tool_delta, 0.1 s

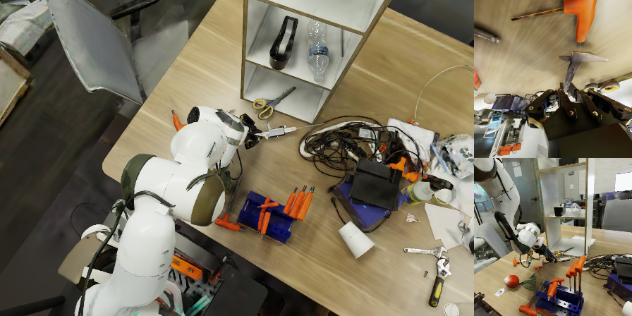R 89 1300 434, 63 77 9, -18 3 98, 16. Camera 1345, 1 97 26, 100 -1 0

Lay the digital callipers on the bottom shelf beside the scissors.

R507477459500499501484
